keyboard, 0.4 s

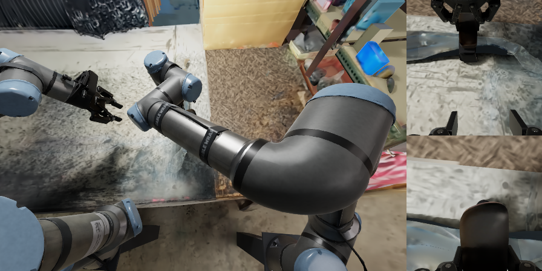R -91 657 441, 17 99 2, 15 0 -99, 50. L -327 547 378, 55 83 9, 16 0 -99, 61. Camera 761, 0 89 45, 100 0 0

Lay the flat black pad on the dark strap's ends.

R> f1 z25
